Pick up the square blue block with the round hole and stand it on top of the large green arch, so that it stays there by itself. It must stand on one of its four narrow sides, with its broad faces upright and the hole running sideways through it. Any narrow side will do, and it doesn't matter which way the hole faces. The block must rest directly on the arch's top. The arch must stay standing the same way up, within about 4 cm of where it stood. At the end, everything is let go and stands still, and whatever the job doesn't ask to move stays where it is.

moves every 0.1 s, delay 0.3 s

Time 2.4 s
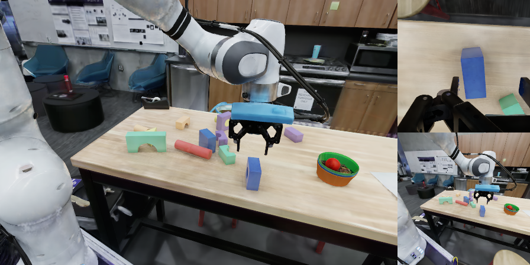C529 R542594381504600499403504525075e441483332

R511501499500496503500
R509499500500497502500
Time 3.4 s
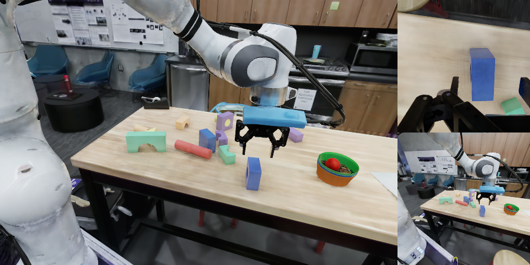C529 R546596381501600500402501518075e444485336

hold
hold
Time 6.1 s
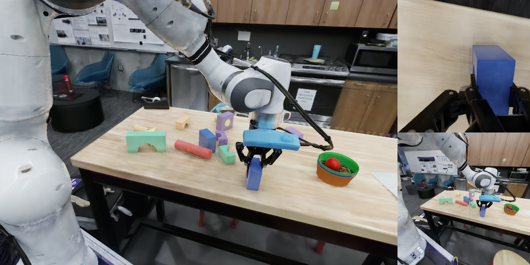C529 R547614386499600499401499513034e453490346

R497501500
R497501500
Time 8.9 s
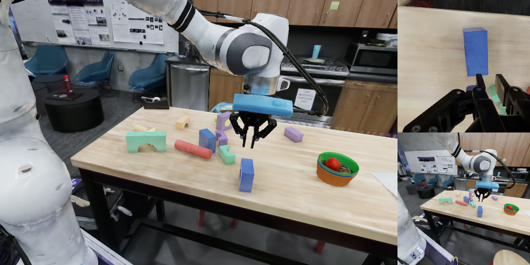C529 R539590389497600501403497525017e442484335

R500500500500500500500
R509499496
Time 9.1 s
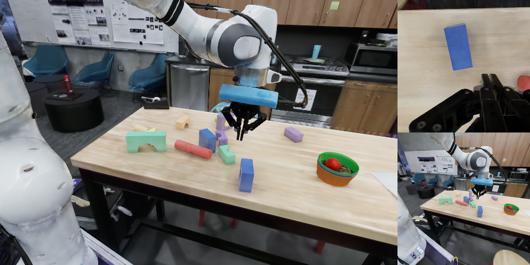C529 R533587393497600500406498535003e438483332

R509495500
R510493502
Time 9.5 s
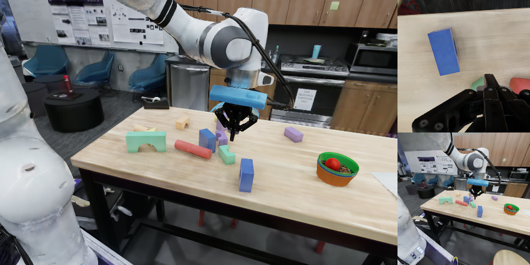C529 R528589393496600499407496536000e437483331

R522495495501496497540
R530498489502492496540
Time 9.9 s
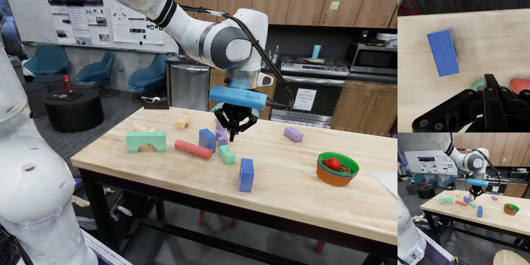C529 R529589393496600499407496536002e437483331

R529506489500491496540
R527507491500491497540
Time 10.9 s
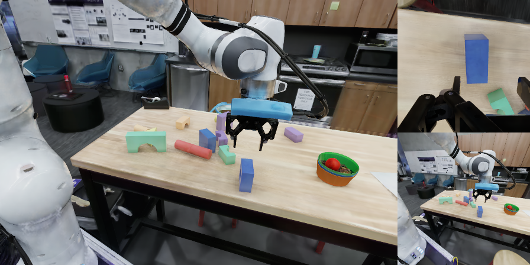C529 R539593385500600500402500519072e441484333

R513499502
R512498502
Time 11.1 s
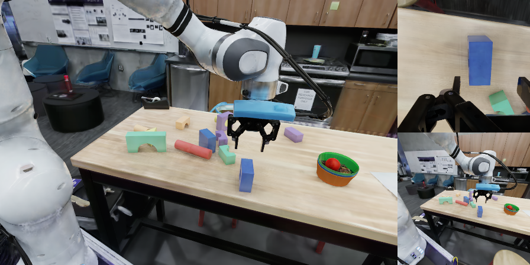C529 R540593384500600500401500516072e441484333

R512498502
R510498502
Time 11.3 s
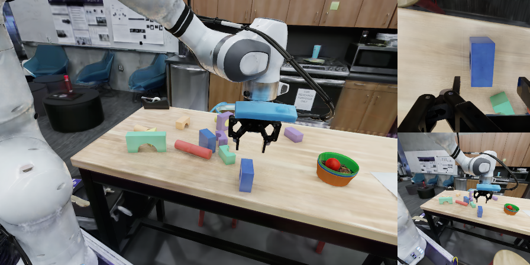C529 R541594384500600500401500516072e441484333

R507499501
R504500501
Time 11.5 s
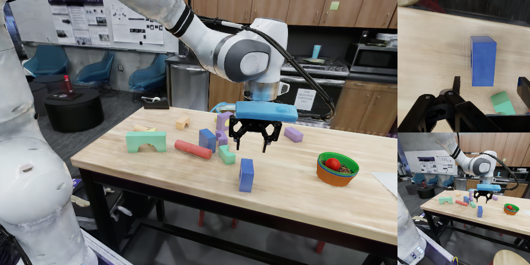C529 R542593384501600501401501516072e442484334

hold
hold
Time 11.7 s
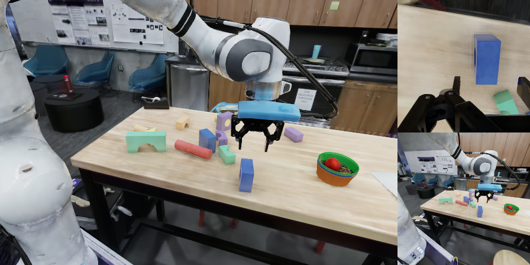C529 R543593384502600501401501515072e442484334

hold
hold
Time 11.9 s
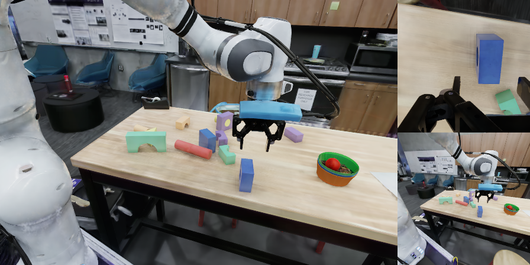C529 R544593384502600501401502515072e443484335

hold
hold
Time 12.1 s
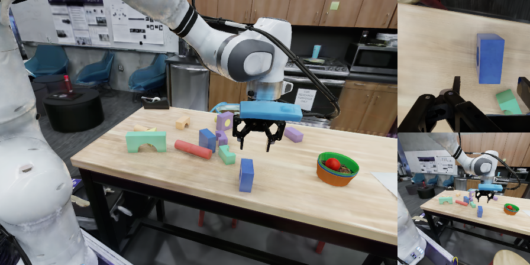C529 R544593384502600501401502515072e443484335

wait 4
R493512498500499500493
R487525497499499501493
R486536496499499501495
R488541497
R491537499499499501500
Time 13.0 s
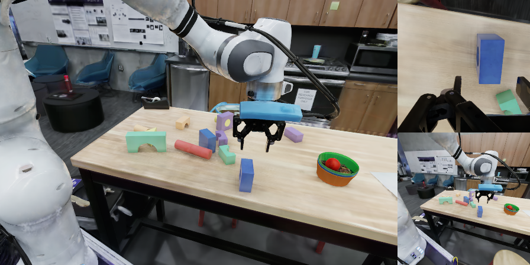C529 R544594384502600501401502515067e443484335

R494531501
R496525502
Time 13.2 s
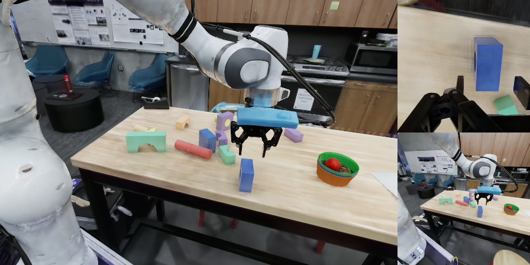C529 R543597384501600501401501515064e443484335

R497520503
R496517503
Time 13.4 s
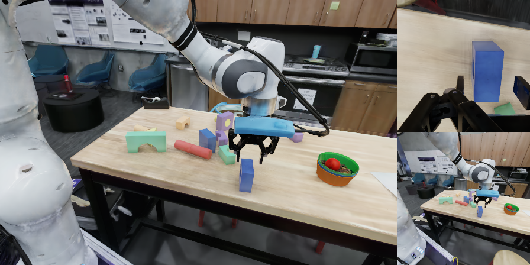C529 R541604383501600500401501515064e445485337

R496515502
R496514502
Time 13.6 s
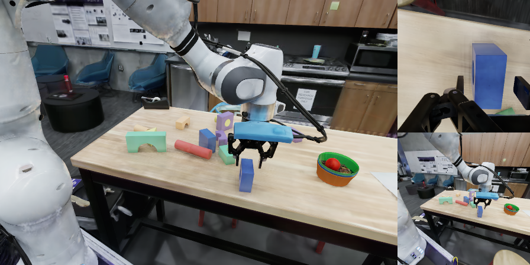C529 R541608383501600500401501515064e446486338

R496513502
R496511502
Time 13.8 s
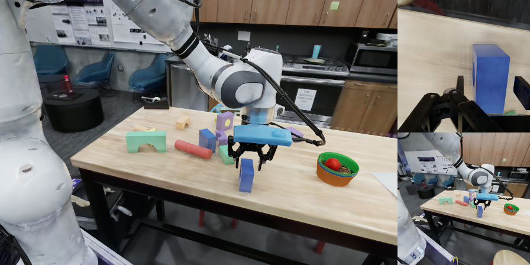C529 R541610383501600500401501515064e447486339

R496510502
R496509502
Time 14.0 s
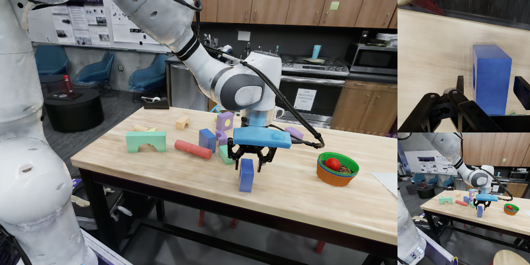C529 R541611383501600500401501515064e447486340

R496507502500499500460
R496506502500499500460
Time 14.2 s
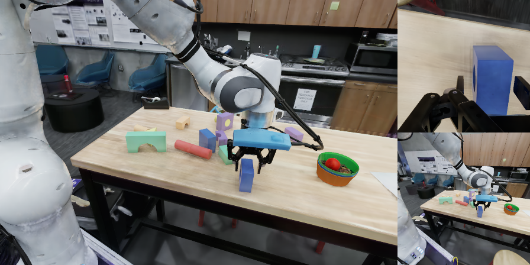C529 R541612383501600500401501515064e448487340

R496505502500499500460
R496504502500499500460
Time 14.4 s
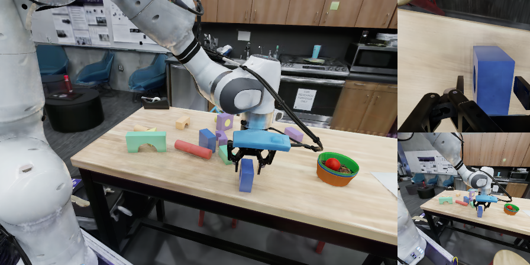C529 R541613383501600500401501515063e448487341

R496504502500499500460
R496504502500499500466
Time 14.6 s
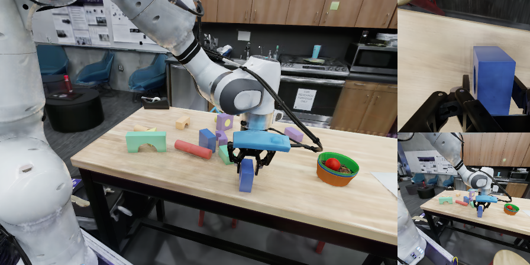C529 R541614383501600500401501514048e449487341

R496503502500500500466
R496503501500500501466
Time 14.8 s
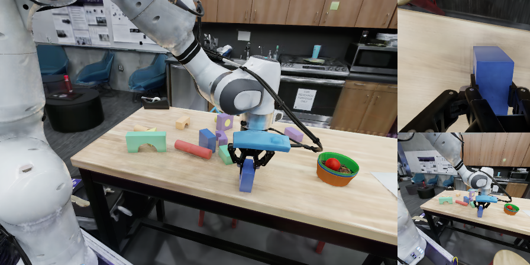C529 R541614383501600500401501514034e449487341

R497503500
R497503500
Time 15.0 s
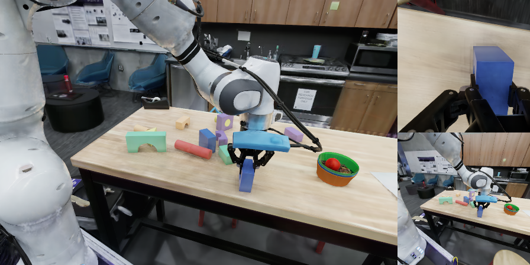C529 R541614383501600500401501514034e449487341

R497502500
R497502500
R497502500
R497502500
R497502500
R497502500
R497502500
R497502500
R497502500
R497502500
R497502500
R497502500
R497502500
R497502500
R497502500
R497486500
R497470500
R497447500
R499425498
R493416501500508499490
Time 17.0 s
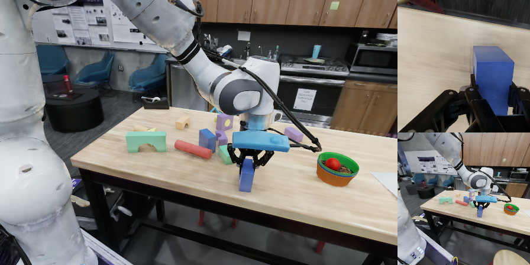C529 R541614384501600500401501514034e448487341

R484416504499516499490
R472435509498520499490
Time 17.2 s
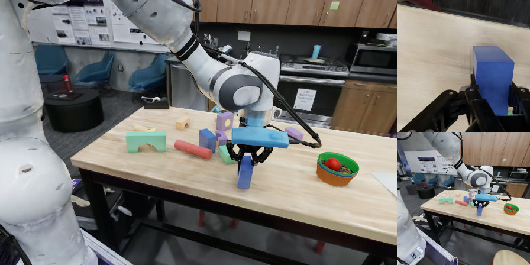C529 R540609385499600500401499513034e447486339

R465454512498522499490
R464470512497520499490
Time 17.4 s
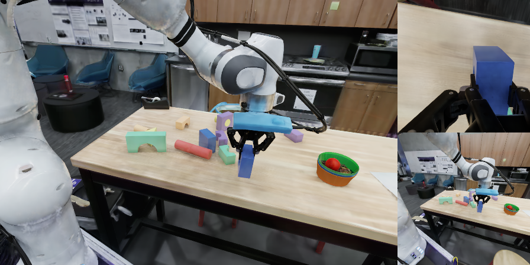C529 R539598386499600502401499516034e443484335

R461483511497520499490
R460488510497520499490
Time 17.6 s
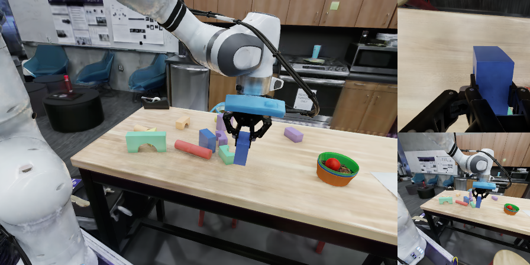C529 R536591388499600502403498523034e439483332

R461490509497520498490
R461489510497520498490
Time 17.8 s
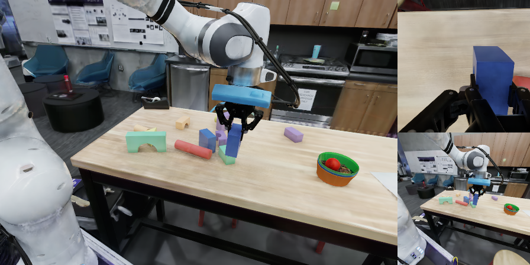C529 R529586393499600502406498535034e435482329

R460489511498520498490
R462489510498520498490
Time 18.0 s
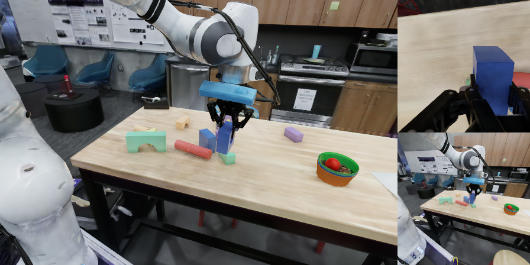C529 R523586396498600502410498543034e432482327

R462489511498520498490
R462489512499521498490
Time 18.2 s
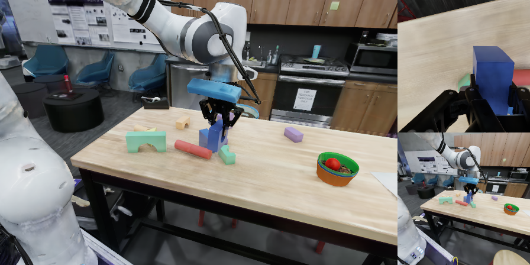C529 R516586399498600501414498551034e430482326

R463489512499520498490
R462490513499520498490
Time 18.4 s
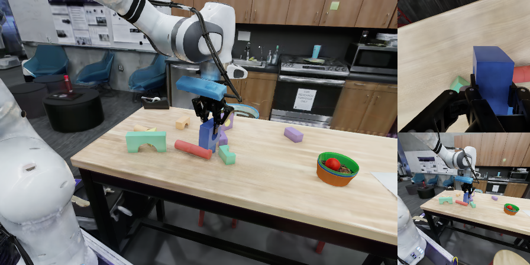C529 R510586402498600501419498559034e428481325

R461490514500521498490
R462491515500520498490
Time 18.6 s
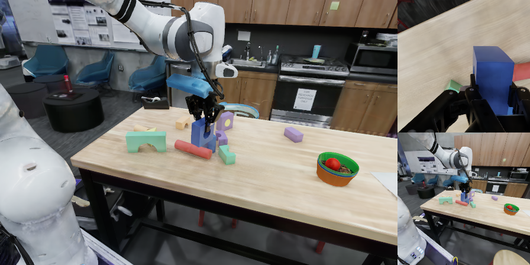C529 R504586405499600500425499566034e426481324

R462491516500521498490
R461491517501521499490
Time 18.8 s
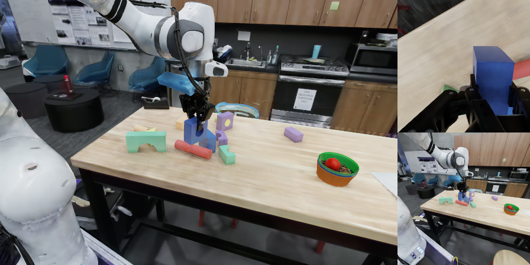C529 R500586407499600500430500571034e425481323

R463492517501521499490
R463492517501521499490
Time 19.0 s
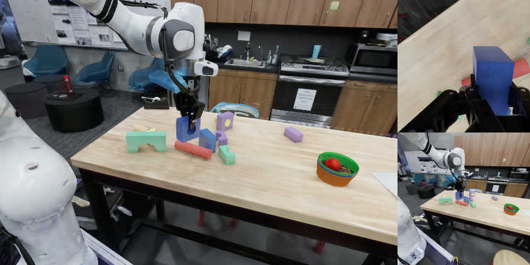C529 R492586411499600499439500579034e422481323

R463493518501521498490
R465493518501520498490
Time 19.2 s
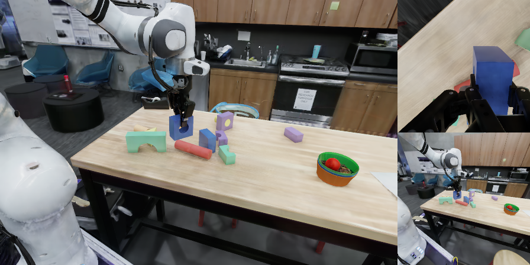C529 R487587414499600499444500583034e421481322

R464494519501520498490
R464494519501521498490
